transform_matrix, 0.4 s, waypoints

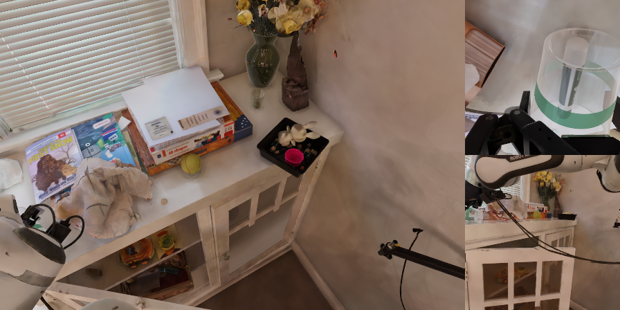R 921 164 410, 57 -5 -82, -27 93 -25, 78. Camera 307 4 1153, 45 -43 -78, -69 -72 1
matrix: -0.772 -0.274 0.574 0.921 -0.370 0.928 -0.055 0.164 -0.518 -0.255 -0.817 0.410; gripper: 0.078

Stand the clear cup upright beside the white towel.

matrix: -0.734 -0.270 0.624 0.930 -0.370 0.928 -0.034 0.169 -0.570 -0.255 -0.781 0.417
